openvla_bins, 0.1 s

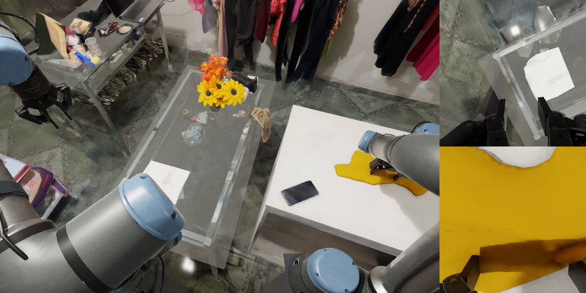R 699 127 1045, 2 56 83, 95 26 -20, 88. L -456 -76 699, 2 57 82, 65 -63 42, 36. Camera 1031, -2 -56 -83

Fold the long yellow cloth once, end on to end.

128 128 128 128 128 128 255 128 128 128 128 128 128 103
